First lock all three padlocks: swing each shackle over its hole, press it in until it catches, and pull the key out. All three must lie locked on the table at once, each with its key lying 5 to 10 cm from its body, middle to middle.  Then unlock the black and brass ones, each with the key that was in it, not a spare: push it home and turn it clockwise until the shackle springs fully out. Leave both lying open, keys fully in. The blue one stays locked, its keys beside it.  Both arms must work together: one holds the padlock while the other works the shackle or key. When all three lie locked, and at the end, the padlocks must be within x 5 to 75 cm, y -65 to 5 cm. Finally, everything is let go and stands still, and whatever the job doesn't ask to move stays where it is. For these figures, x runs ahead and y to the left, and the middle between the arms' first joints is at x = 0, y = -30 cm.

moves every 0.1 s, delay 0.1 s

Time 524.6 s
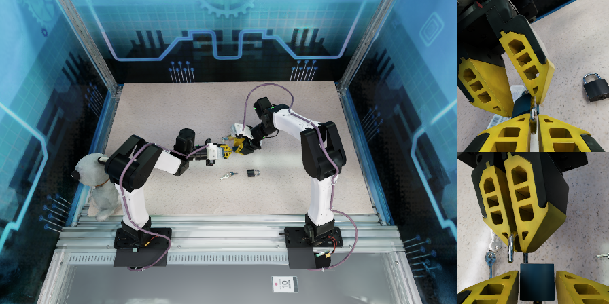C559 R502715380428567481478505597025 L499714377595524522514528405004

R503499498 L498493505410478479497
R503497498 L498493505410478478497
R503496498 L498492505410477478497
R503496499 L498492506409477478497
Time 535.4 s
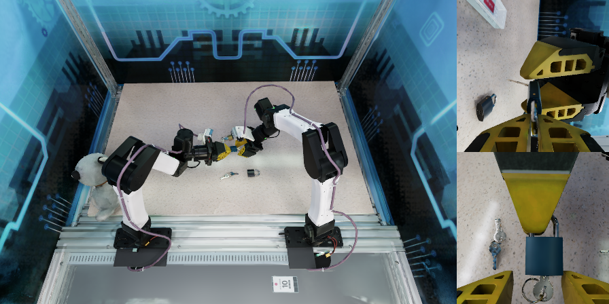C559 R504715379432570481475502597033 L498711376595522521521403507004

R503499504 L500503501
R500500505
R499501504
R499503502
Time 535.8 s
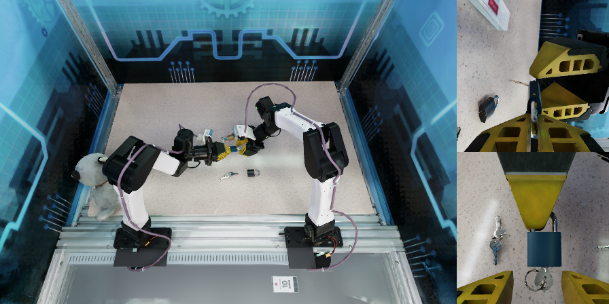C559 R505714380432571481475501597033 L498712377595523522522403508004

R499504501
R499504501
R499504501
R499503500
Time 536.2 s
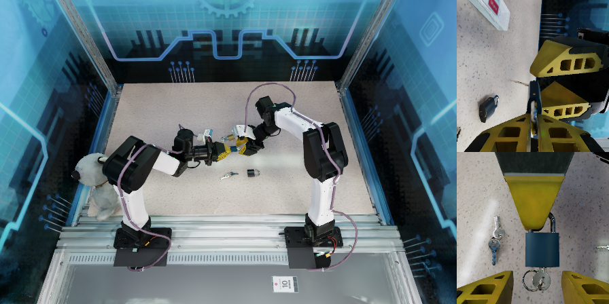C559 R505715380432571481475502597033 L498712376595523522522403508004

hold
hold
hold
R499500500500500501466
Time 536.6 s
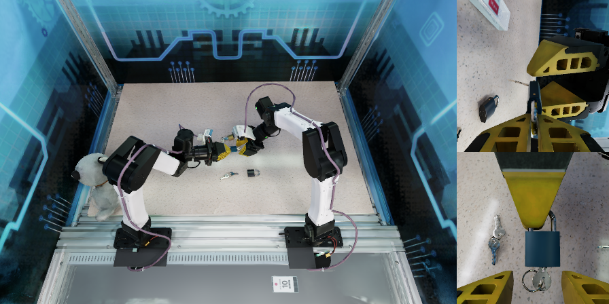C559 R505715380432571481475502597033 L498712376595523522522403508004

R499500500500500500466
R499500500500500500481
R499500500500500500481
R499500500500500500481
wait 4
R500500500500500500514
R500500500500500500514
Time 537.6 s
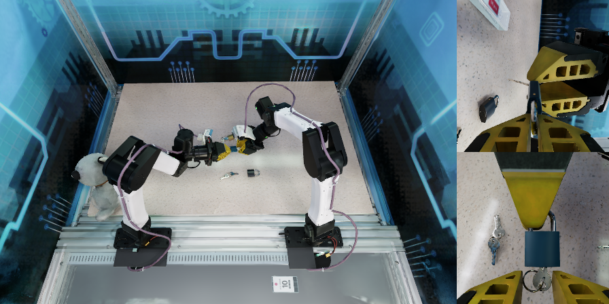C559 R505715380432571481475502597020 L498712376595523522522403508004

R500500500500500500512
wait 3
R498500500
R497499500
R497499502
R498499506
R500500507
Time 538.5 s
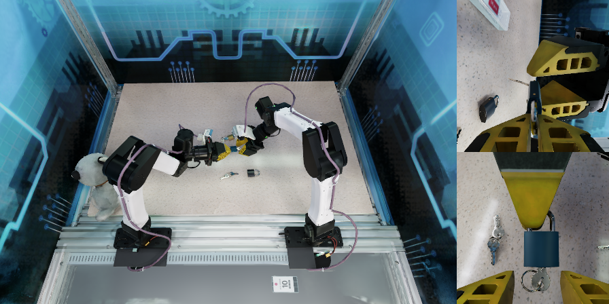C559 R504715381432571481475502597032 L498712376595523522522403508004

R503501506
R506501504
R506501504
R508500505
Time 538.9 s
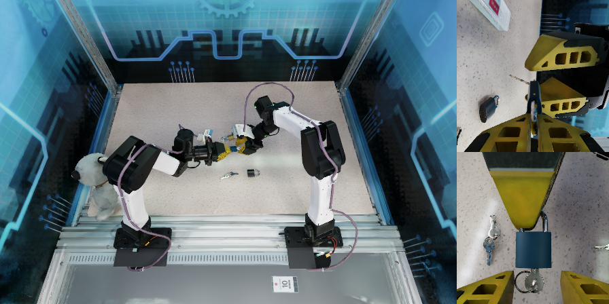C559 R504716382432571480475503597032 L498712377595523522522403508004

R510500506
R508499506
R506498505
R504497500
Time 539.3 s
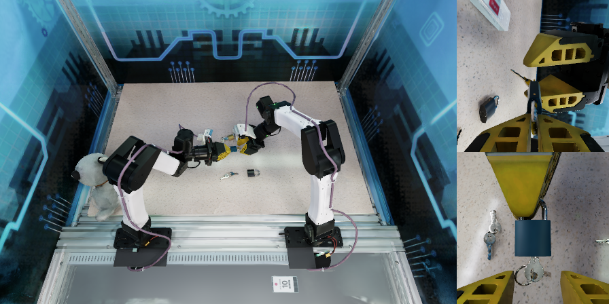C559 R506716382433571480475504597032 L498712377595523522522403508004

R503497497
R503497494
R501496493
R498495493
R495492494
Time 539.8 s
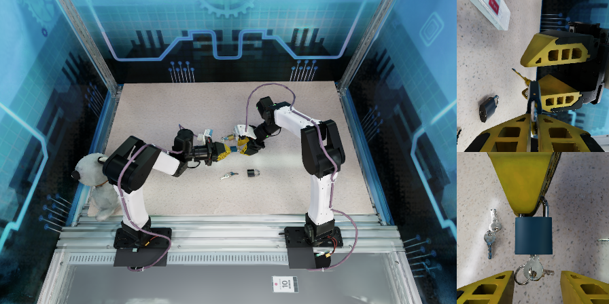C559 R506717382433571480475504597032 L498712376595523522522403508004

R495492494
R496492495
R497492495
R498492495
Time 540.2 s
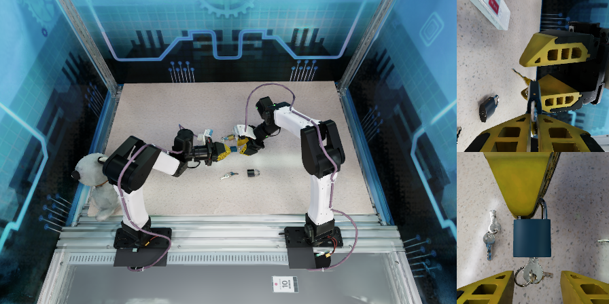C559 R506717382433571480475504597032 L498712376595523522522403508004

R498492495
R499492495
R499491495
R499492497
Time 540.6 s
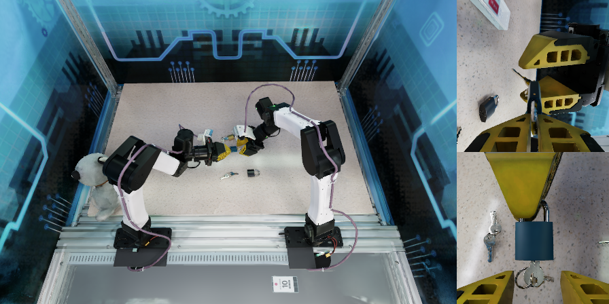C559 R505716381432571480475503597032 L498712376595523522522403508004

R500495498
hold
R501502498
R501502499
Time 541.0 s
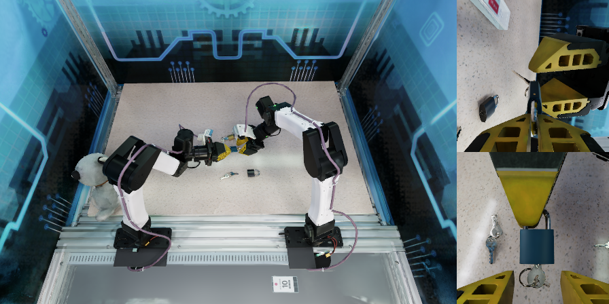C559 R505715381432571481475502597032 L498712376595523522522403508004

hold
hold
hold
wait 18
R500500500500500500468
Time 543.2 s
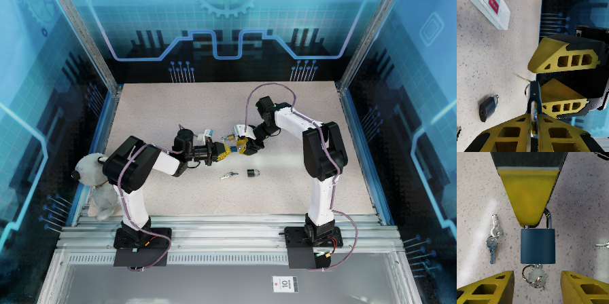C559 R505715381432571481475502597032 L498712376595523522522403508004

R500500500500500500468
R500500500500500500484
R500501500500500500484
R500500500500500500484
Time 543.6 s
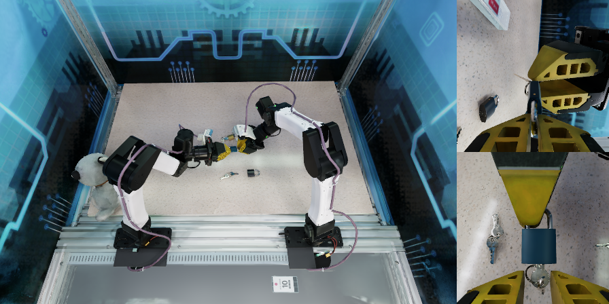C559 R505715381432571481475502597016 L498712376595523522522403508004

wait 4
R500500500500500500514
R500500500500500500513
R500500500500500500511
hold
hold
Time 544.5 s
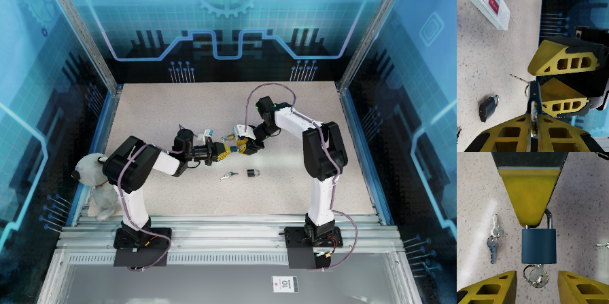C559 R505715381432571481475502597028 L498712376595523522522403508004

hold
R498500500
R497500499
R497500502
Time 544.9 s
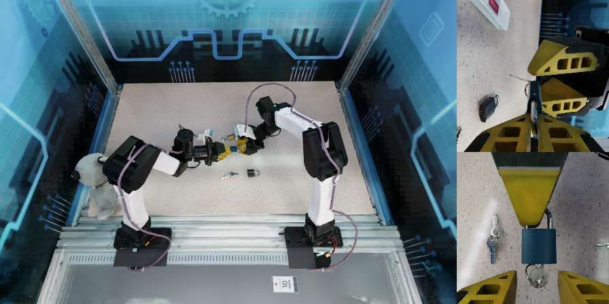C559 R505715381432571481475502597028 L498712376595523522522403508004

R496500504
R498500506
R500501507
R502501508
R504502508
R505502508
R507502508
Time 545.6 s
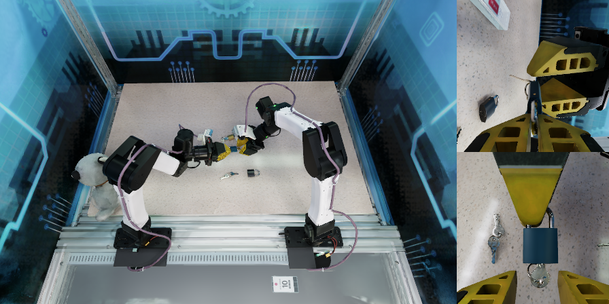C559 R506715380432571480475503597028 L498712376595523522522403508004

R506502509
R503502508
R501501503
R500500500
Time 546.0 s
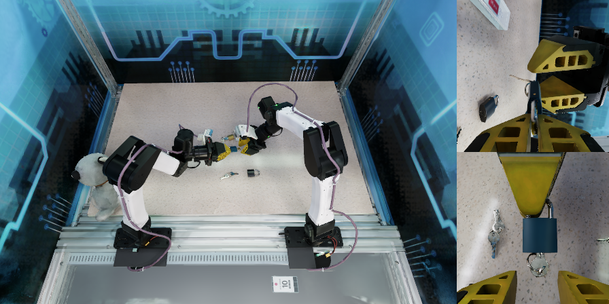C559 R507715381433571481475503597028 L498712376595523522522403508004

R500500499
R497500499
R494499498
R492498499
R492497500
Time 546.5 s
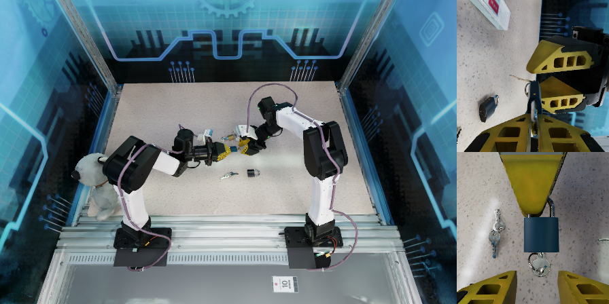C559 R507716381433571480475503597028 L498712376595523522522403508004

R493497500
R495497502
R496497503
R496497503
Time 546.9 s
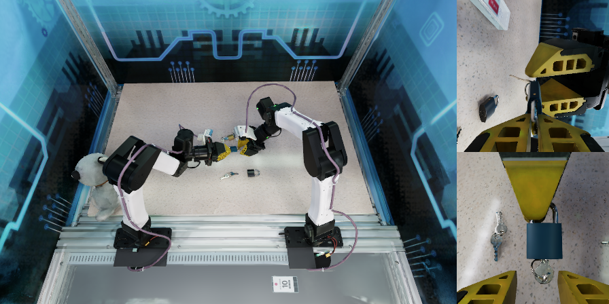C559 R506716380433571480475504597028 L498712376595523522522403508004

R496497503
R497497502
R497498502
R499498501
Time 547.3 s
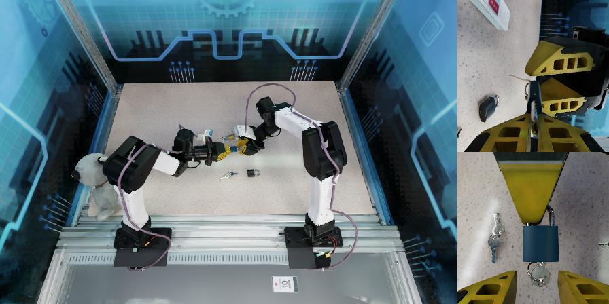C559 R505715381432571481475503597028 L498712376595523522522403508004

R499498500
hold
R500498499
R500498500
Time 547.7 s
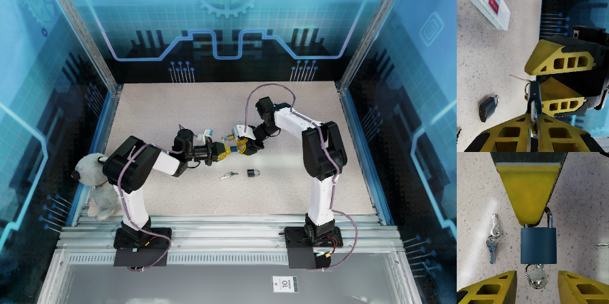C559 R505716381432571481475503597028 L498712376595523522522403508004

R500498500
R500498500
R500498500
hold
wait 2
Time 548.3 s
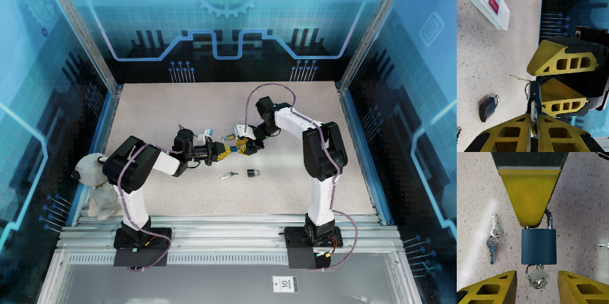C559 R505715381432571481475502597028 L498712376595523522522403508004

hold
R500500500500500500472
R500500500500500500472
R500500500500500500485
R501500500500500500485
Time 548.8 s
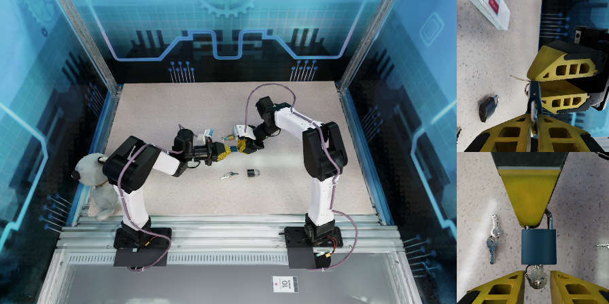C559 R505715381432571481475502597016 L498712376595523522522403508004

R501500500500500500485
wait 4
R502502498 L500499500
R504503495500500499490 L500499499
R507504497 L498499499499500499497
R510505499499501498490 L497499500
R509506500 L497499500
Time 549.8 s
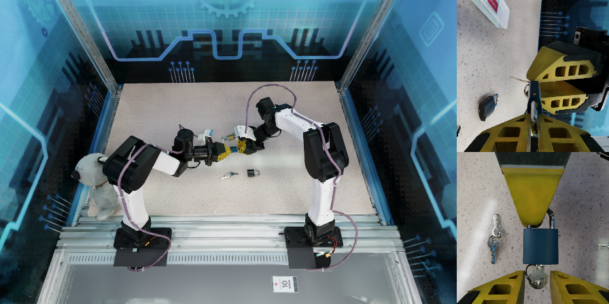C559 R505715380432571482475501597016 L498712376595523521522403508004

R510506499 L497499500
R513507500 L495498500
R513507501 L495499500
R515505500499499499490 L494498498
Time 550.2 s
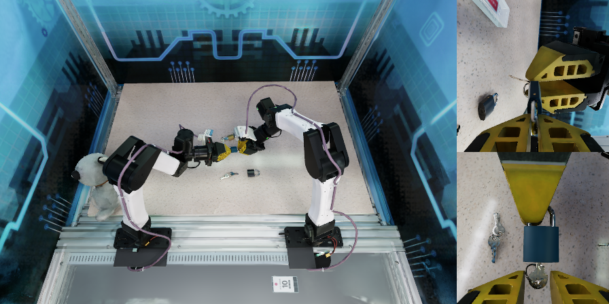C559 R506716380432571482475501597016 L498712376595523521521403508004

R514504500 L493497497
R511503498 L494498496
R508503498 L494498496
R506503498 L494498495
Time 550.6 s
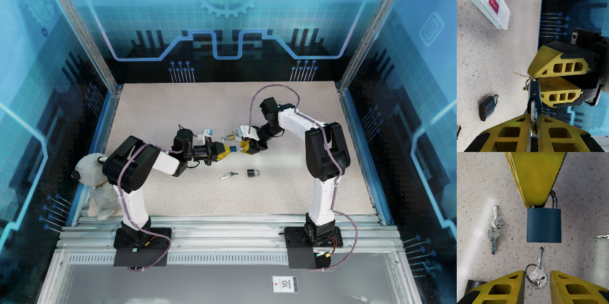C559 R509716381432571482475500597016 L498712376595523521521403509004

R506503498 L494498495
R506503498 L495498495
R506503498 L495498495
R505503499 L496498496
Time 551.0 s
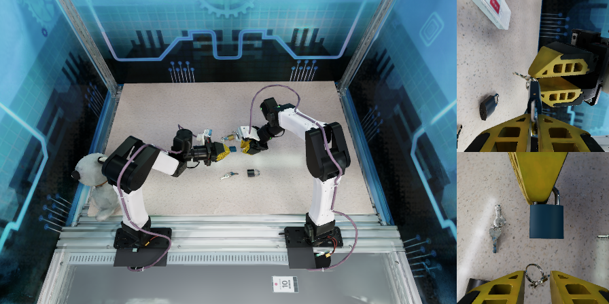C559 R509716380432571482474500597016 L497711376595523522521403509004

R503503499 L498498497
R501502499 L499499498
R500502500
R500502500
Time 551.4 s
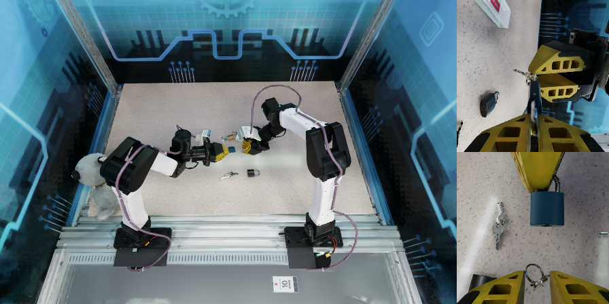C559 R510716380433571481474501597016 L496711375595523521521403509004

R499502501
R499502501
R499502501
R499502501
R499502501
R499502501
R499502501
R499502501
hold
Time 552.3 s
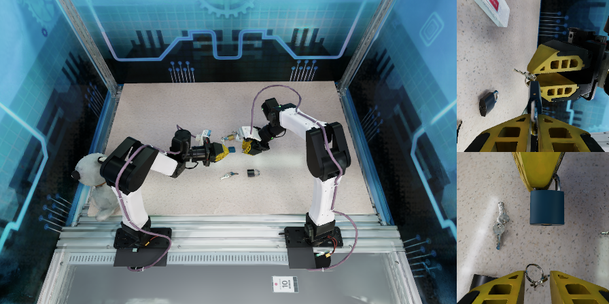C559 R510716380433571481474502597016 L496711375595522521521403509004

hold
hold
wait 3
R497502491496502495490 L493502493502502507497
R495504481493503488490 L485505486503505514497
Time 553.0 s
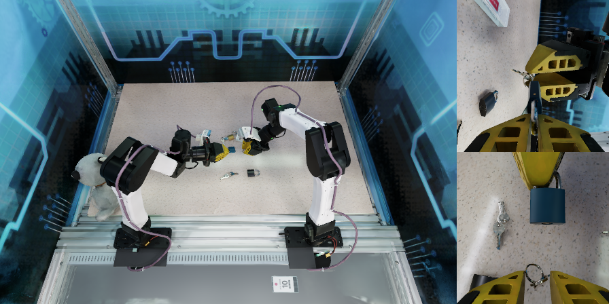C559 R510717380433571480475503597016 L496711375595523521521403508004

R494507472490506482490 L478508478503508520497
R493508463489507477490 L475517473501511523497
R497507460490510475490 L473526468497515524497
R501505459492512474490 L471528465496518524497
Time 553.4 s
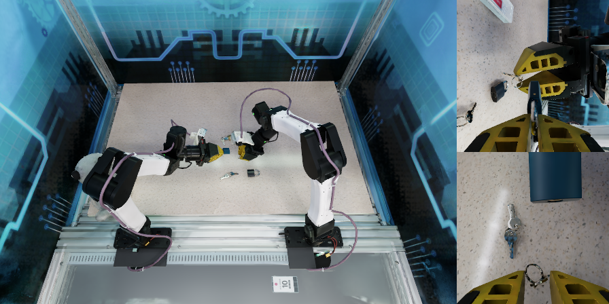C559 R505721372445580475479516596016 L489709370591537517537407500004

R503502460496514474490 L469524462495522520497
R503501462499515474490 L468519457494525517497
R503502462502517474490 L467517453493527512497
R503503464504518474490 L466515448491529508497
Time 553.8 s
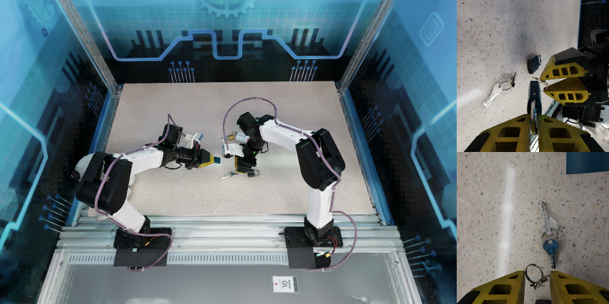C559 R503723359463590475493524597016 L479714364585553502553415492004

R506501477505515481490 L476512455490523504497
R506500481507516483490 L479517453488522499497
R506501479509517483490 L480520451487522495497
R506499483510514486490 L483516459487518494497
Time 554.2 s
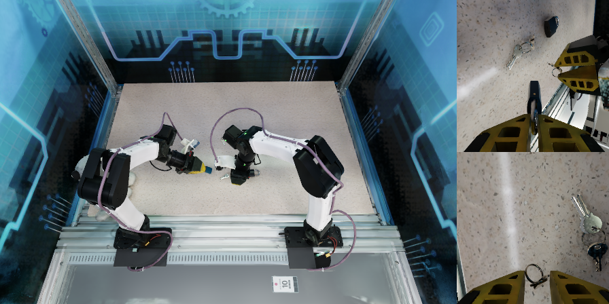C559 R502726349479596480510523597016 L471719354582555485553417483004

R501498481512513489490 L495521468489513495497
R501498486513514490490 L507521476492509495497
R501498487514514491490 L512526480492506495497
R500497492513511494490 L512524481492505496497
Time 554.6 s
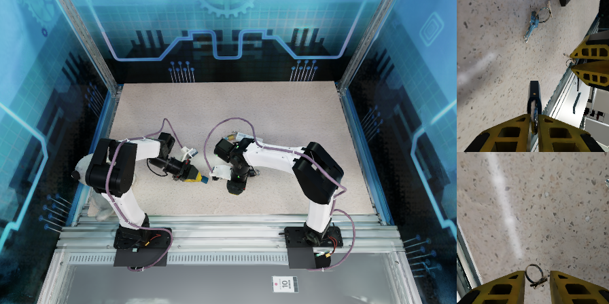C559 R501728341490599487521515597016 L470726350582553477550415482004

R498500499512509496490 L509514485492504497497
R495502506511508498490 L506505488492502497497
R492504507510506499490 L504502488491502498497
R492507506508505499490 L504502486490502498497
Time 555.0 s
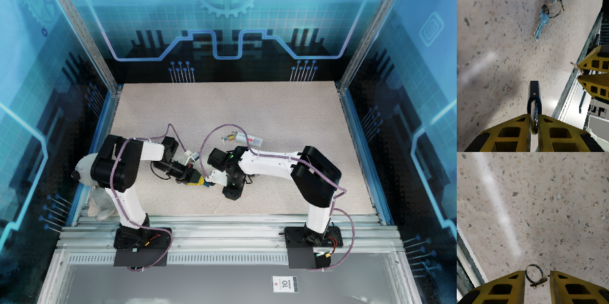C559 R499729339492599493527509596016 L471730350582552476548415479004

R493509506507504499490 L504502486490502499497
R494509506507503498490 L503502486490502499497
R493507506507502499490 L503501487491501499497
R493506506507502499490 L501499489492501499497
